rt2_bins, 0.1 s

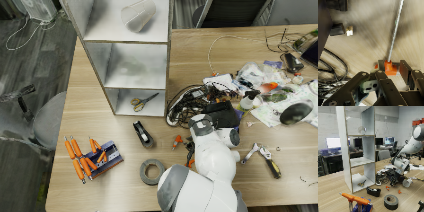R 585 -215 41, 22 45 -87, -89 45 0, 31. Camera 225 -68 1155, 46 1 -89, 1 -100 0

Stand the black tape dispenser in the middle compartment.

0 128 128 128 128 128 128 167
